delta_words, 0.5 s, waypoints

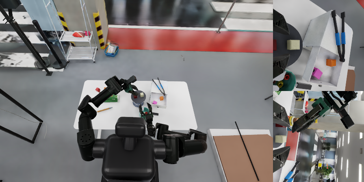R 91 1085 590, -17 4 98, 98 -8 17, 47. L 41 1133 741, 64 75 17, 26 0 -96, 45. Camera 1339, 2 83 55, 100 -2 0

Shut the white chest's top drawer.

R right 29 down 25 near 4 tipnear 2 cw 4 tipleft 1 close 25 L left 36 down 8 near 10 tipnear 2 tipleft 5 open 1
